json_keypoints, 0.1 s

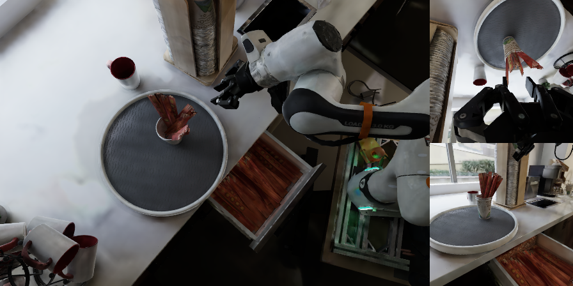R 601 -60 328, 58 16 -80, -4 98 17, 36. Camera 524 262 1131, 6 -23 -97, -97 -26 0
{"arm": {"points": [531.6, -79.4, 423.9, 602.6, -87.2, 323.5, 600.4, -32.3, 333.2]}}

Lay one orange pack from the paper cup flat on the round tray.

{"arm": {"points": [567.3, -85.9, 425.7, 644.9, -84.9, 331.5, 641.2, -41.0, 339.5]}}
